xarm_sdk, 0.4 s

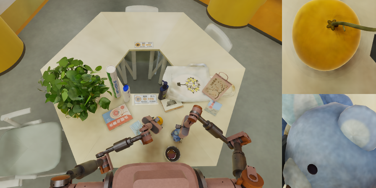R 350 -260 83, 0 0 -100, 93 -37 0, 56. L 432 -85 67, 40 -40 -82, -71 -70 -1, 78. Camera 66 59 1258, 46 -2 -89, -3 -100 1
right.set_servo_cartesian([350.5, -260.5, 82.9, 179.8, 0.1, 68.3])
right.set_gripper_position(612)
left.set_servo_cartesian([432.0, -85.5, 66.9, -179.4, -34.5, -45.5])
left.set_gripper_position(845)

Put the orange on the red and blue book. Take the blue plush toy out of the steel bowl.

right.set_servo_cartesian([350.6, -258.1, 85.6, 180.3, 0.0, 68.5])
right.set_gripper_position(563)
left.set_servo_cartesian([436.8, -90.5, 58.1, -179.5, -34.6, -45.3])
left.set_gripper_position(850)
